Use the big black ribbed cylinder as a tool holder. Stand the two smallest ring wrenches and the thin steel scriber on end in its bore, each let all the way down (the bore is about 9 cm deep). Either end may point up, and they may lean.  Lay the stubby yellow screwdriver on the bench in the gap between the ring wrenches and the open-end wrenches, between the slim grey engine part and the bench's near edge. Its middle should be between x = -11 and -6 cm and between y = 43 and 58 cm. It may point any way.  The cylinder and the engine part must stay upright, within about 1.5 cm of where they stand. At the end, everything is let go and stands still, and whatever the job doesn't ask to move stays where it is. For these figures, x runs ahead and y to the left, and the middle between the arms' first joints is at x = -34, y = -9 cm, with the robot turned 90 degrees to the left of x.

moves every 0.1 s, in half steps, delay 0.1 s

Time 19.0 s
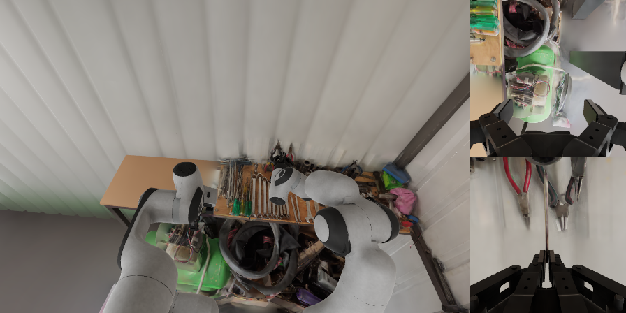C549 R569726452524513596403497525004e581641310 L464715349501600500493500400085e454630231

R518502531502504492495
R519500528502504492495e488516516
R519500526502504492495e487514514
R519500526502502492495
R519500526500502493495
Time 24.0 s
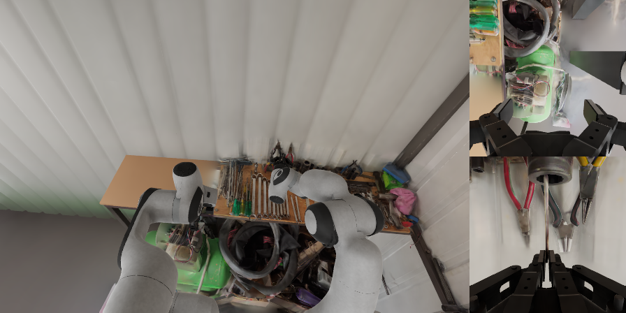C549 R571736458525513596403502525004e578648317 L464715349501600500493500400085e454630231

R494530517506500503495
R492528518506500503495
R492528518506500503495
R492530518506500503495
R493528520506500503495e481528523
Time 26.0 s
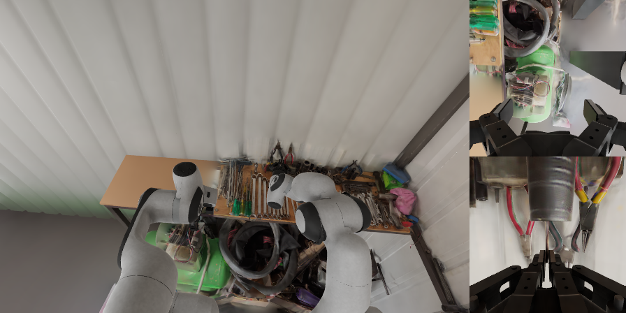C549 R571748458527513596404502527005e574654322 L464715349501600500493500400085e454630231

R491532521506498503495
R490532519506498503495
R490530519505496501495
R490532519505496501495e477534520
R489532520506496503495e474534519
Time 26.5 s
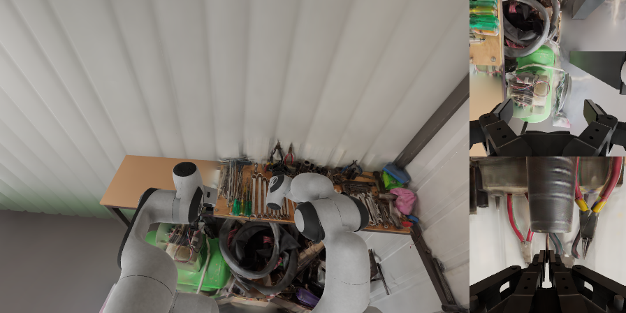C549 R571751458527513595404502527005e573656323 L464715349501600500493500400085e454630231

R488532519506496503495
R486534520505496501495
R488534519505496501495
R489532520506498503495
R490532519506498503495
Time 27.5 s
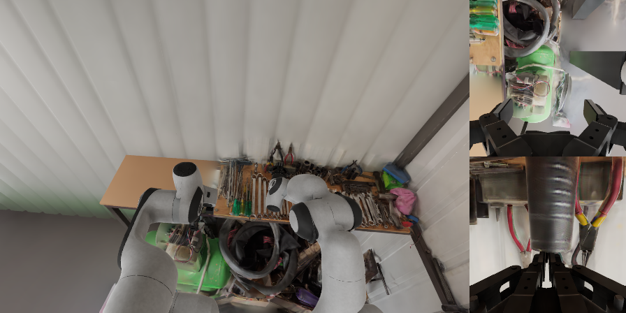C549 R572756458527512596404502527005e570659325 L464715349501600500493500400085e454630231

R487544517
R488550516
R490550515
R489550513
R500500500500500500495
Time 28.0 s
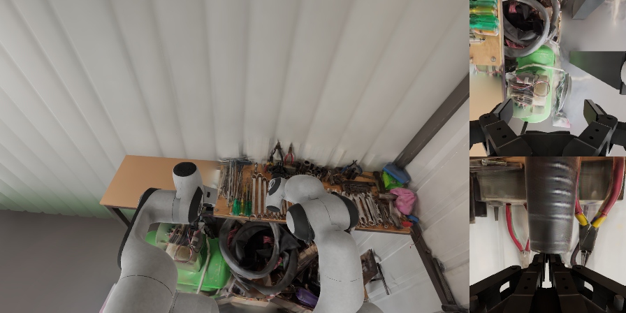C549 R571756459526511596404502526005e568660325 L464715349501600500493500400085e454630231

hold
hold
R496502500
R493502500
R493502500
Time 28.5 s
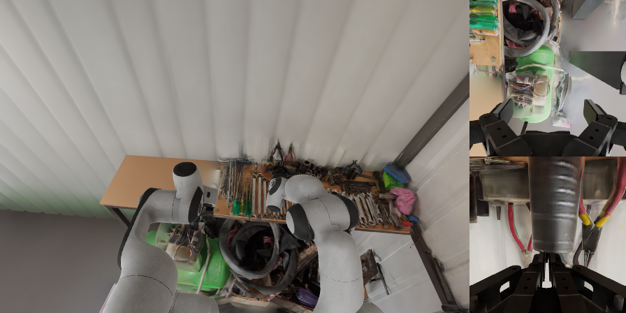C549 R572756459527511596404503527004e568660325 L464715349501600500493500400085e454630231

R495502499
hold
hold
hold
hold
hold
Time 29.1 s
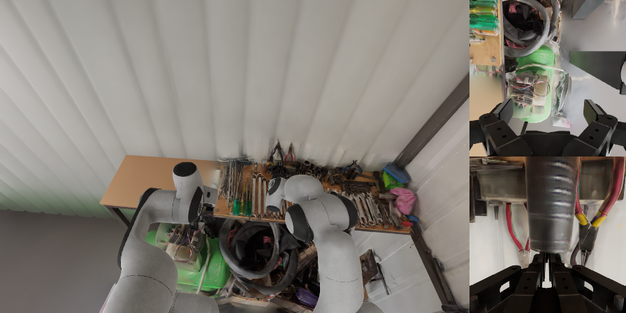C549 R571756458527511596404503526004e567660325 L464715349501600500493500400085e454630231

hold
hold
hold
hold
R498500501500500500514
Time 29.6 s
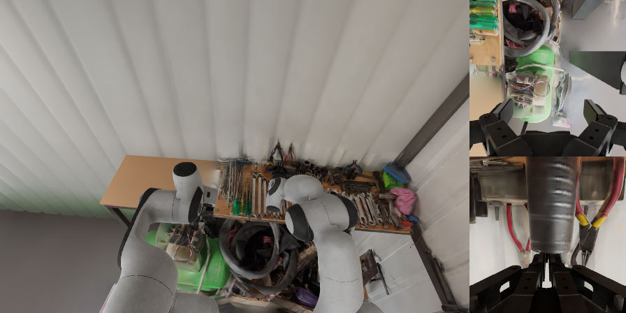C549 R571756458527511596404503526004e567660325 L464715349501600500493500400085e454630231

R498500501500500500513
R498500501500500500513
hold
R496498493
R494496485
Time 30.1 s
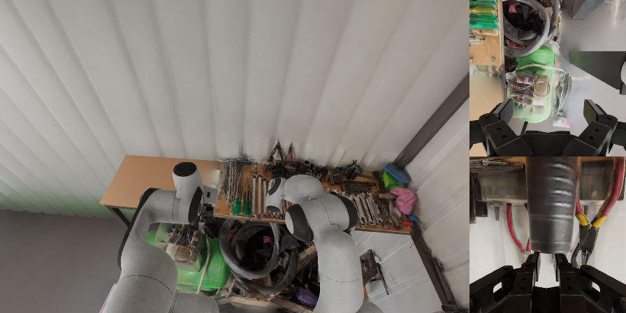C549 R571756458527511596404502526018e567659324 L464715349501600500493500400085e454630231

R491492464499500503500
R489484444501502506500
R490474434501504518500e490446459
R492470431500506528500e496440454
R500466436499508538500
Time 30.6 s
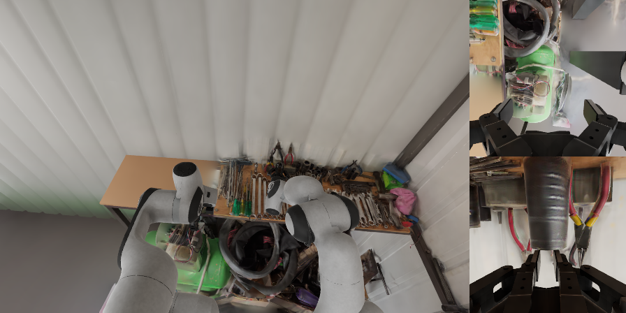C549 R569756453526513596404497527018e567656322 L464715349501600500493500400085e454630231

R506466443496508546500
R511468447494510550500
R514468453495510551500
R515470454493510552500
R512472454494510554500
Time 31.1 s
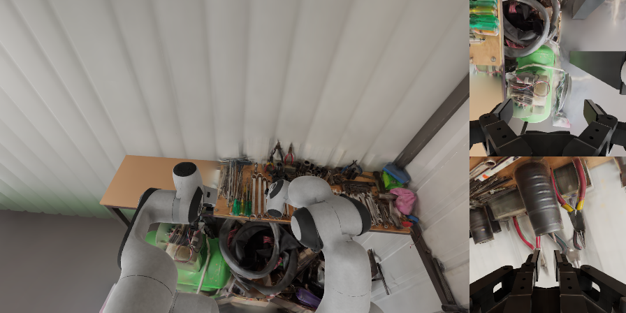C549 R569751444526523594411469532018e568647315 L464715349501600500493500400085e454630231

R511474455494510554500
R508474454496510553500
R508474454496510553500
R507474457496510553500
R510480457497512550500
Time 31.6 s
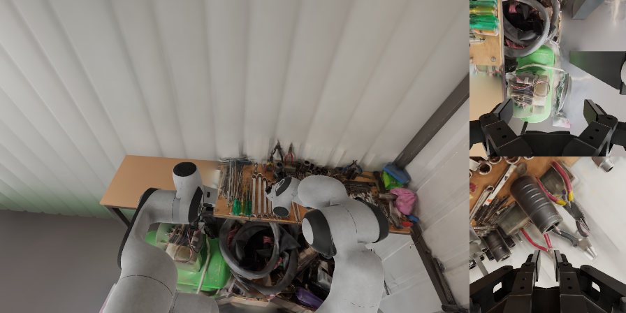C549 R571748436523535591430441540018e573640308 L464715349501600500493500400085e454630231

R513484458498512549500
R516494460497516548500
R519504461499520547500
R520508463498522545500
R521512465498524545500
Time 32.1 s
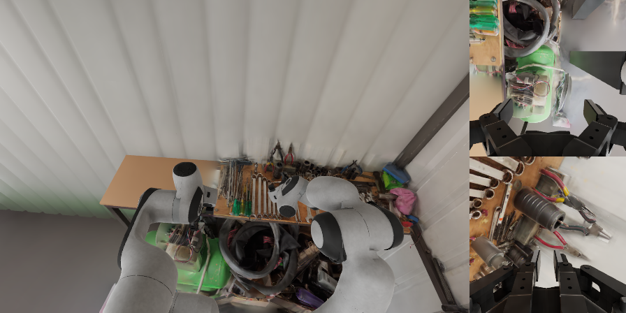C549 R574748429520544587459423549018e577636304 L464715349501600500493500400085e454630231

R523512464498526545500
R523512464498526545500
R523510464498528545500
R525510463496528546500
R523510464497528548500
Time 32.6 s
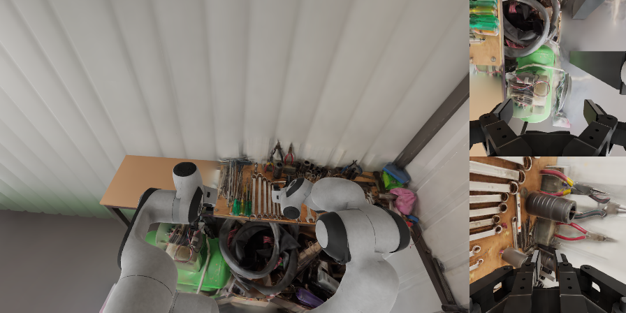C549 R578753423521552583493416554018e580636303 L464715349501600500493500400085e454630231

R523508464499528547500
R523508464498528545500
R523508464498526545500
R523508464498526545500
R524508465498524545500
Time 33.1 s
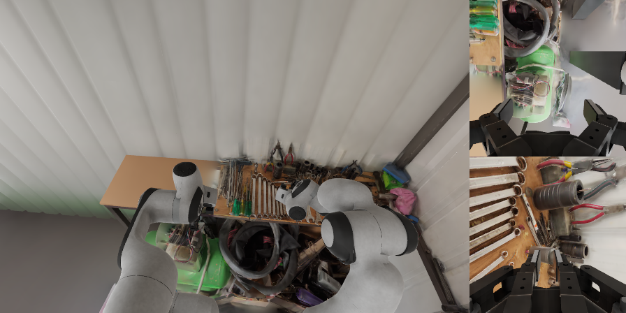C549 R582757416519560578530421554018e583635301 L464715349501600500493500400085e454630231

R522508466500524544500
R522508466500524544500
R522508466500524544500
R522508466500522544500
R523508468500522544500
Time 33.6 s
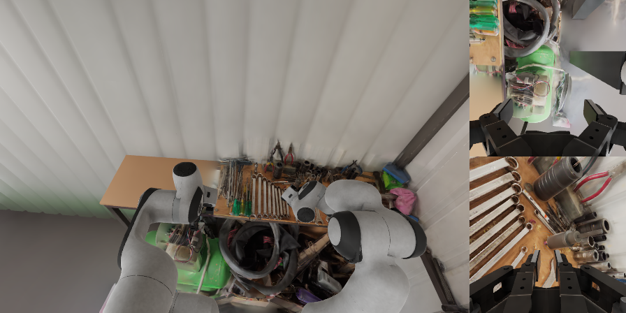C549 R586761410514567573562436546018e588634301 L464715349501600500493500400085e454630231

R523510468500522544500e557500486
R522512471500524544500e564504486
R523516473500526544500
R522528478497528543500
R517536486496528541500
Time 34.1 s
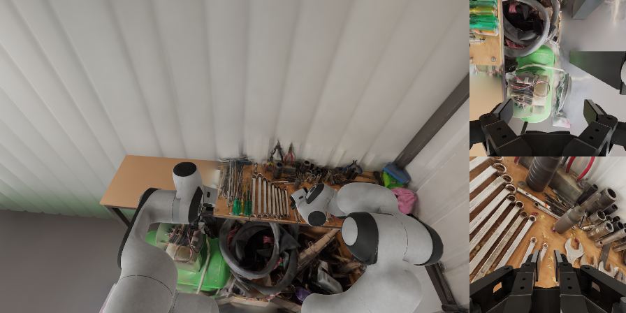C549 R590763403508570571586459531018e596634298 L464715349501600500493500400085e454630231

R508544493495530540500e578532515
R503548498495530540500e588540516
R506552499493532541500
R512550500495534540500
R508536507498526529500
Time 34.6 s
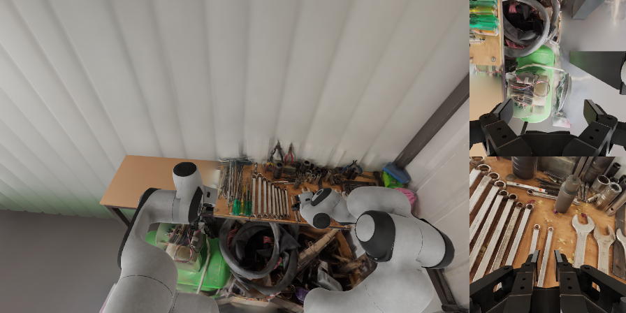C549 R592770399504575566598483513018e606638299 L464715349501600500493500400085e454630231

R504528514500520523500
R500518521502516520500e566538503
R501514522503514517500e569538499
R505510525503510512500
R509516520502506508500
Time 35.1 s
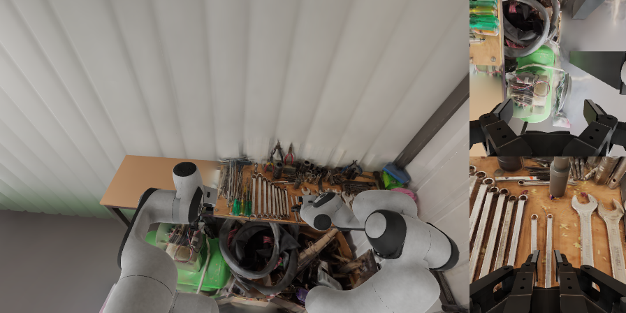C549 R592776397502577564600497500018e614642300 L464715349501600500493500400085e454630231

R509518520503504505500
R504514523
R502508524e550534499
R503506526e553532495
R505502525
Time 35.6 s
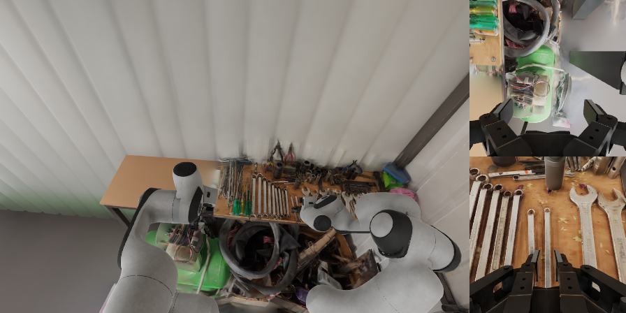C549 R592779397502578563600500496018e618645301 L464715349501600500493500400085e454630231

R508502521
R507500519
R505496520
R506494522
R507496519
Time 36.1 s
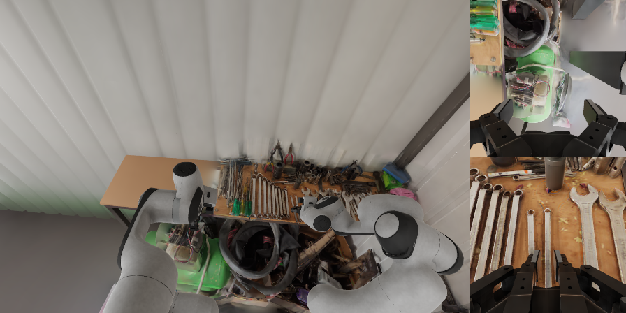C549 R592779397502577563600501496018e622647300 L464715349501600500493500400085e454630231

R506500515
R503502510
R500504504
hold
hold
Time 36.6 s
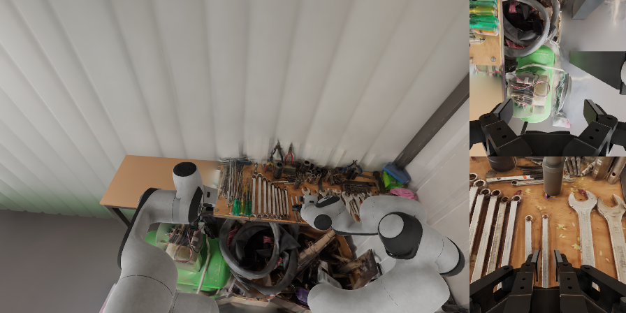C549 R594779400501576564600501497018e624649300 L464715349501600500493500400085e454630231

R499496498
R499496498
R501496497
R501496497
R501496497
R501496497
R501496497
R501496497
R501496497
R501496497
R501496497
R501496497
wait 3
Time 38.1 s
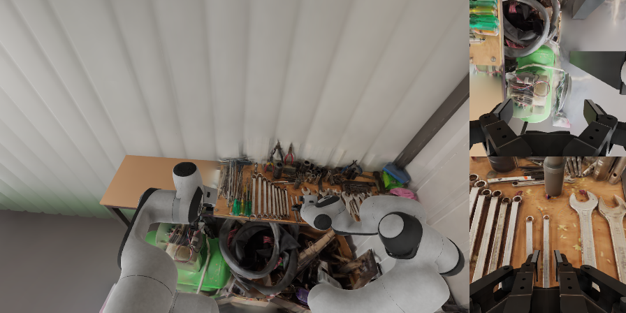C549 R593779400501576565600501497018e624649300 L464715349501600500493500400085e454630231

R498502497
R498502497
R498502497
hold
hold
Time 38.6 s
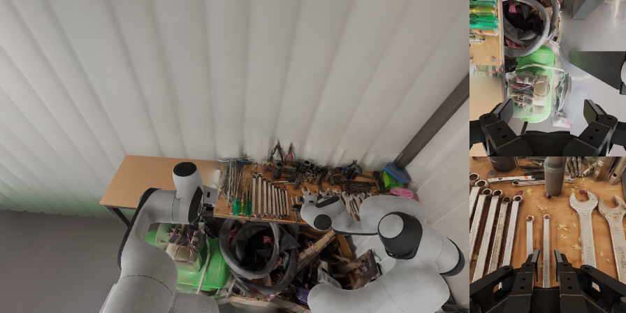C549 R593779400501576564600500497018e624648300 L464715349501600500493500400085e454630231

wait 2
R500502500
R502506499
R502510499
R502514496500498500500
R501518495e529522497
R501522495e535526496
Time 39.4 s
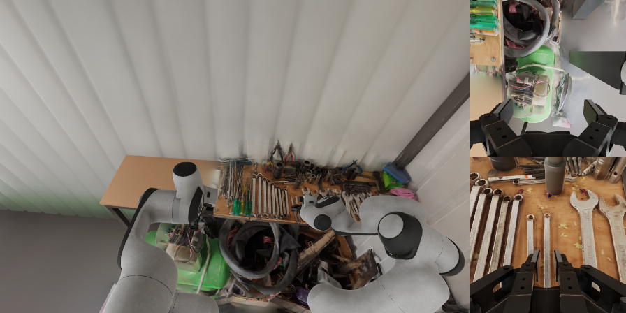C549 R593779399501577564600501497018e624648300 L464715349501600500493500400085e454630231

R503524494
R500524493
R499520491
R497518490
R495516491e556536481
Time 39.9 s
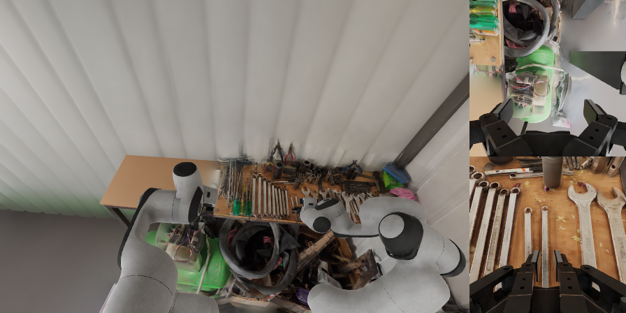C549 R593781397503577564600500496018e625648299 L464715349501600500493500400085e454630231

R497514490e560536479
R496512489
R497514490
R495512491
R493510492e554534478
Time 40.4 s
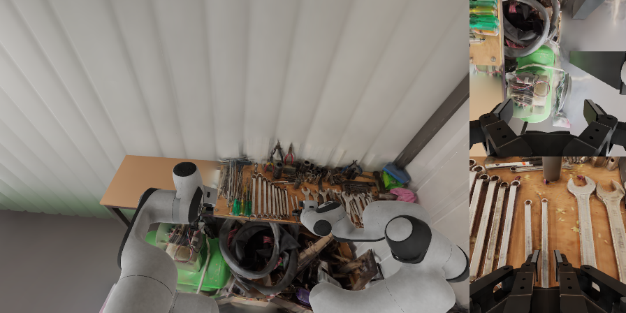C549 R593782393503577563600499496018e628649297 L464715349501600500493500400085e454630231

R493508495504496502500e556536477
R494508494504496502500
R498508492
R497508495
R495506496504496502500e555538475
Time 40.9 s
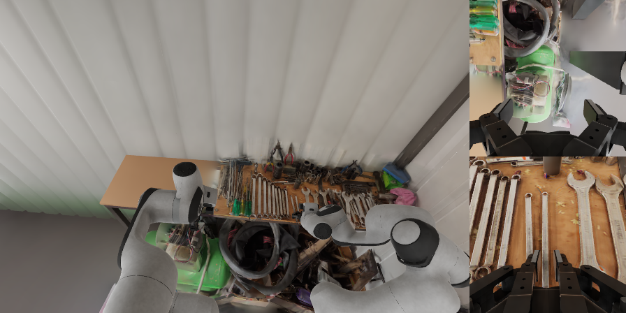C549 R593782390503578563600499496018e630649294 L464715349501600500493500400085e454630231

R495504499504496502500e557540474
R495504503504496502500
R497506506505496504500
R497506511505496504500
R495504515505496504500
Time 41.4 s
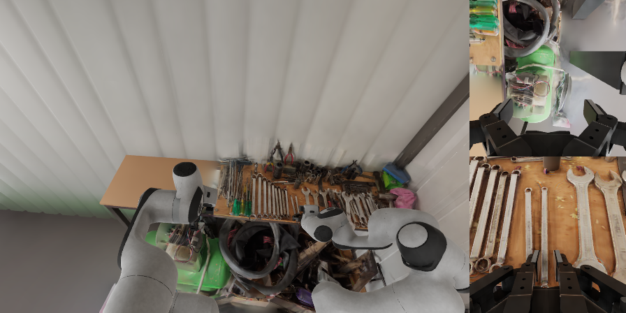C549 R593783387503578563600499497018e633650292 L464715349501600500493500400085e454630231

R495502515505496504500
R493500516504496502500
R494502513
R494506510
R492508507
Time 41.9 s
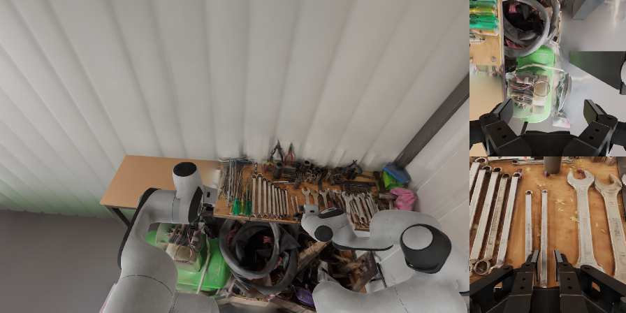C549 R594782388503577564600498498018e635652291 L464715349501600500493500400085e454630231

R494506506
R494502506
R498500504
hold
hold
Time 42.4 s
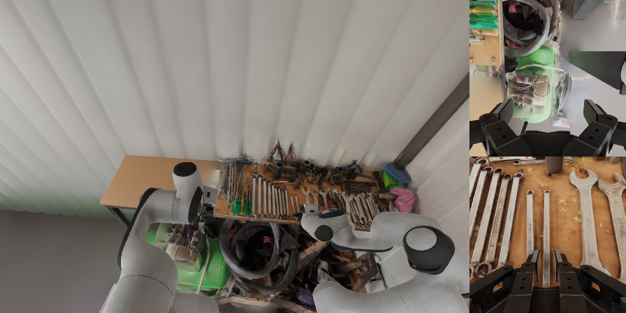C549 R593783389501577564600501498018e638655290 L464715349501600500493500400085e454630231

hold
R499500498500500500482
R499500498500500500482
R499500498500500500485
R501500497500500500492
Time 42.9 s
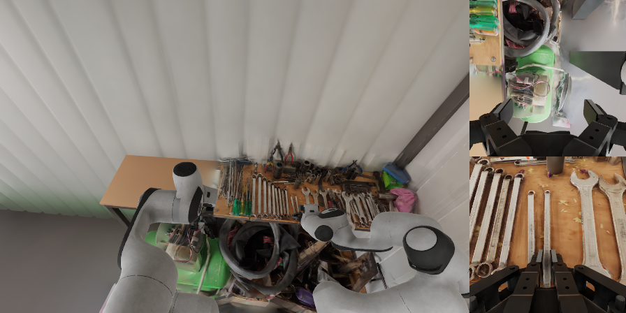C549 R593783389501577564600500498008e638655291 L464715349501600500493500400085e454630231

R501500497500500500492
R501500497500502500492
hold
hold
hold
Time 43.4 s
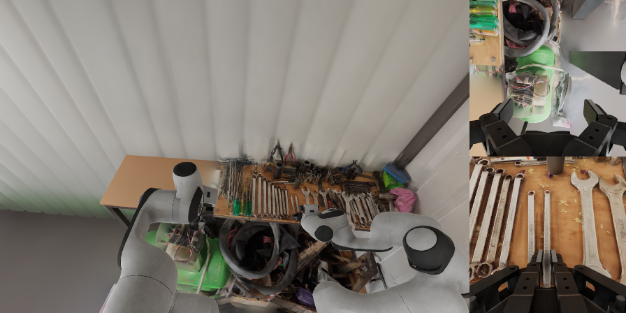C549 R593783389501576565600500498008e638655291 L464715349501600500493500400085e454630231

hold
R501496497
R501492497
R501476497500496496492
R501458497500494493492
R500432500500486484492e452436477
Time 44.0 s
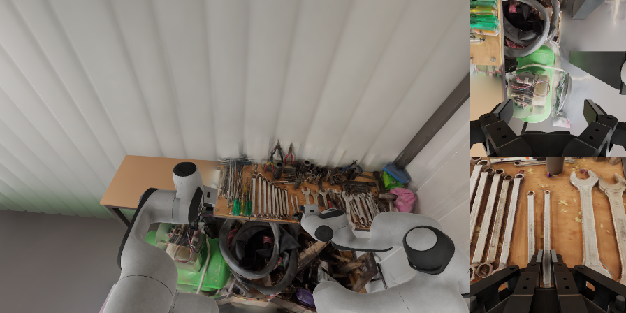C549 R592783389501576565600501498008e637654290 L464715349501600500493500400085e454630231

R500410504501478474492e427414473
R499402510500470463492
R500404512498468457492
R497414518495466452492
R490422527495464452492
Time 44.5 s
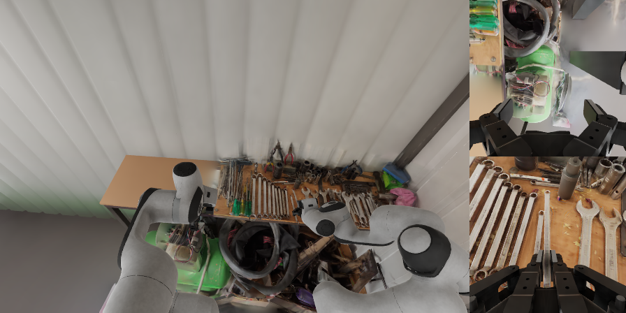C549 R591770392501575566598486514008e628644289 L464715349501600500493500400085e454630231

R486426536497464451492
R486428540498464453492
R489430541496464454492
R491430540496464454492
R492432539497462455492
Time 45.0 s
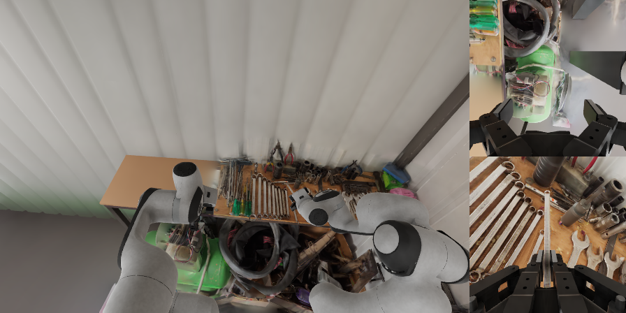C549 R587759399507575566584460537008e610635290 L464715349501600500493500400085e454630231

R491432540497462455492
R490434538496464456492
R488434539496464456492
R487434538497464458492
R487434538497462458492
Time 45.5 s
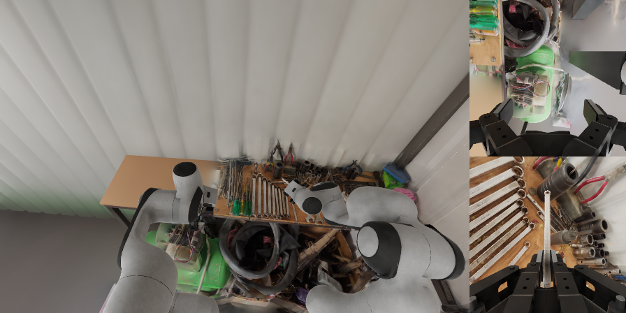C549 R584748407512573567558440555008e600631290 L464715349501600500493500400085e454630231

R487440538497462458492
R487444538494464457492
R487454538492464458492
R488460539489466458492
R491468540488466456492
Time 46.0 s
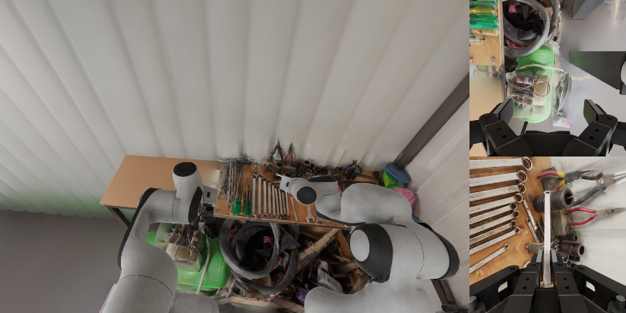C549 R579738414514572569526431567008e595629289 L464715349501600500493500400085e454630231

R491472540488468456492
R491476540488468456492
R489480541487468457492
R488482544485468458492
R486486547485466458492
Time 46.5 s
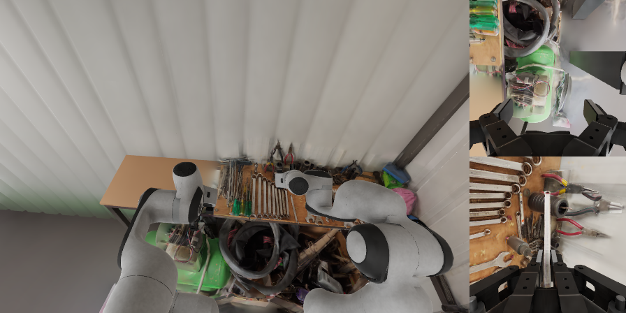C549 R577732421519570568490432573008e593629290 L464715349501600500493500400085e454630231

R484490548483466459492
R481494550483466459492
R481496550481468460492
R479496551481468460492
R479496551480468461492
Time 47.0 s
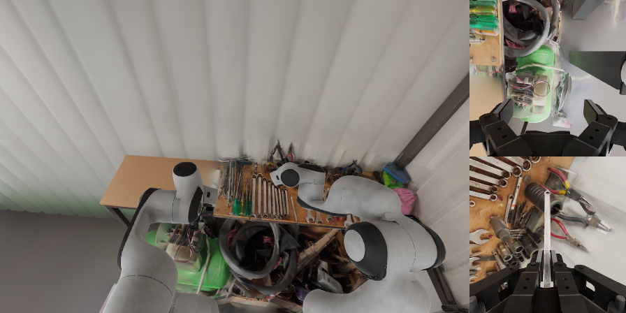C549 R574727428525568569456445571008e592631293 L464715349501600500493500400085e454630231

R479496551481466463492
R481496550481466463492e506526543
R482496552480468461492e504526544
R483496551480468461492
R483496551479468459492
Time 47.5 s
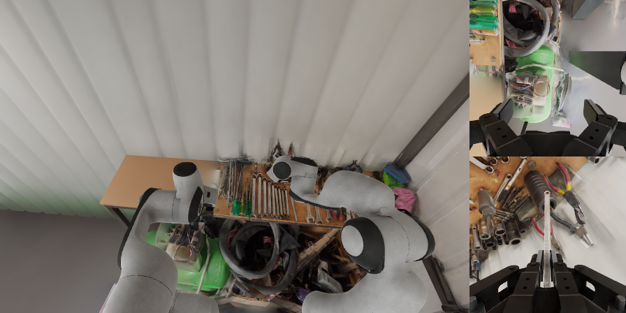C549 R570722436529565570429466561008e592633298 L464715349501600500493500400085e454630231

R483498551480468461492
R488500551480468461492
R492508551481472467492
R498514552483476471492
R505524553486484480492
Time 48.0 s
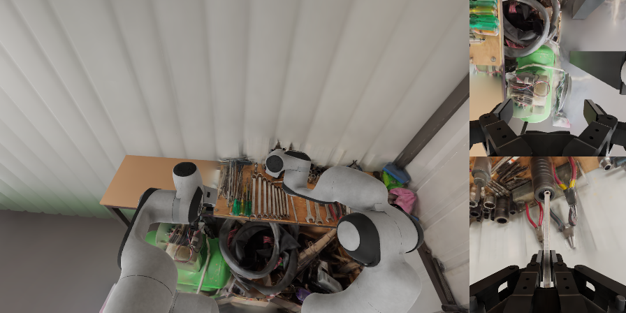C549 R566718444532563571412491547008e592636303 L464715349501600500493500400085e454630231

R510532550489490488492
R512534544492494493492
R514534540493496495492
R514530536495498496492
R514526531495498496492
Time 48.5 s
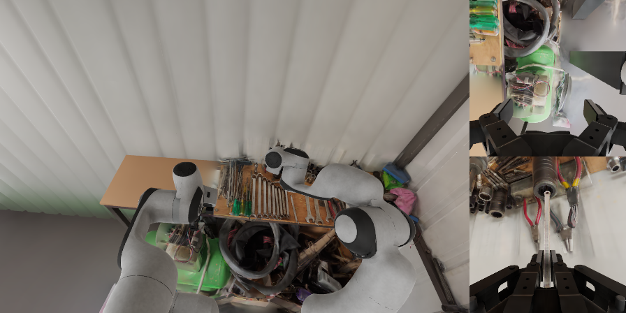C549 R566721450532563571410498543008e593640308 L464715349501600500493500400085e454630231

R513524530495498496492
R511520526496498498492
R511520526496498498492
R512522525496498498492
R510520522494498497492
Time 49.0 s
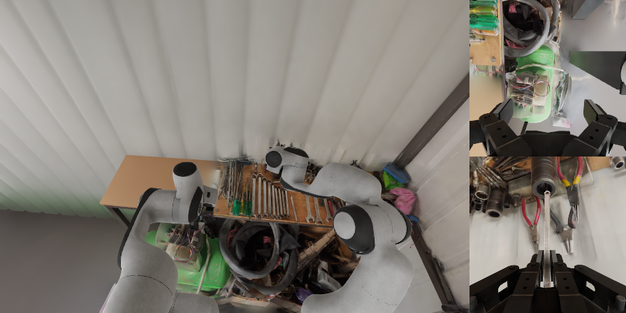C549 R567723453532563571410498543008e594643311 L464715349501600500493500400085e454630231

R508518518494498497492
R507516517494498497492
R508514514
R509514511
R509514511
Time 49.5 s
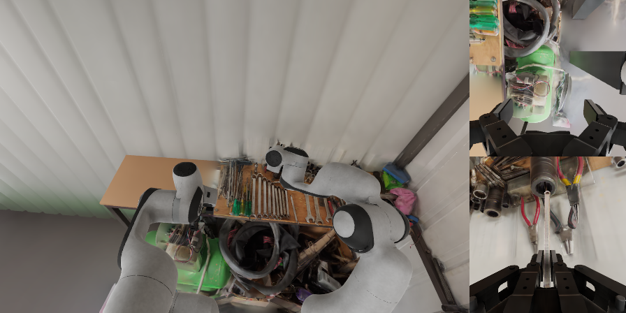C549 R567723454532563571409498542008e594644312 L464715349501600500493500400085e454630231

R506514510
R504510507
R499506503
hold
R498498497
